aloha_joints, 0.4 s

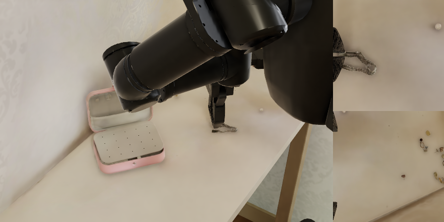R joints 36 -8 -4 -158 -5 83 7, 263 -229 92, 53 9 -84, 15 -99 -1, 92. L joints -45 26 -94 -115 -44 71 -82, 281 34 14, 0 0 -100, -93 38 0, 3. Camera -561 733 964, 64 -42 -64, -55 -84 0
[-0.782, 0.459, -1.638, -1.999, -0.776, 1.236, -1.433, 0.03, 0.634, -0.141, -0.065, -2.765, -0.086, 1.448, 0.131, 1.00]

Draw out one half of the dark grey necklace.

[-0.810, 0.476, -1.649, -1.995, -0.752, 1.092, -1.422, 0.00, 0.634, -0.141, -0.065, -2.765, -0.086, 1.448, 0.131, 1.00]
